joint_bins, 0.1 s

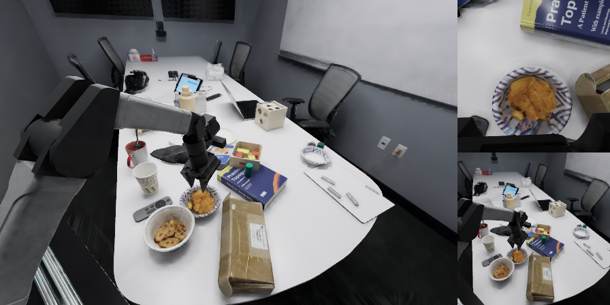R joints 5 135 106 -48 0 -2, 457 37 117, 21 2 -98, 12 -99 0, 46. Camera 163 -281 580, 67 45 -59, 58 -82 4

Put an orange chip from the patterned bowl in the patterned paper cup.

130 133 133 125 127 117 157
